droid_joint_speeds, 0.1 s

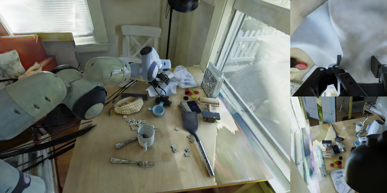R joints 12 78 14 -44 -30 149 26, 859 291 63, 50 10 -86, -15 99 3, 50. Camera 324 -356 706, 36 63 -69, 86 -51 -2

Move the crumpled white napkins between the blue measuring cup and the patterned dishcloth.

[0.00, 0.02, 0.02, 0.05, 0.02, -0.05, -0.03, 0.88]
